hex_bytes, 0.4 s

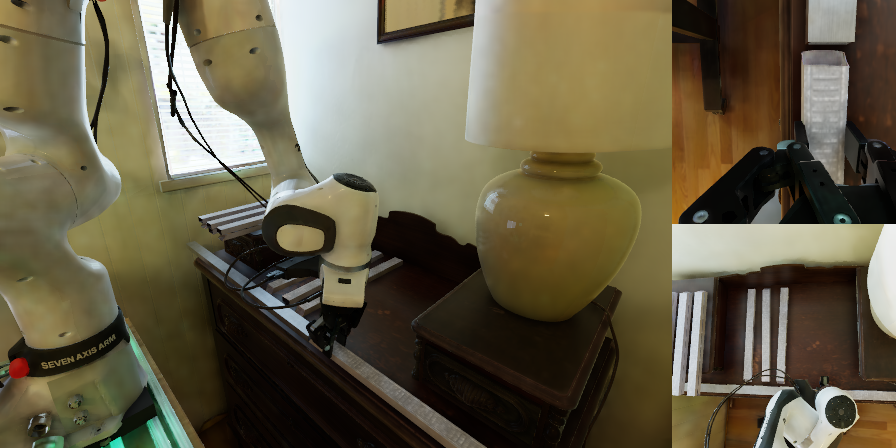R -10 452 524, -11 99 10, 72 1 70, 32. Camera 463, -1 35 94, 100 1 0

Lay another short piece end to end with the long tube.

8078048008097F3807790
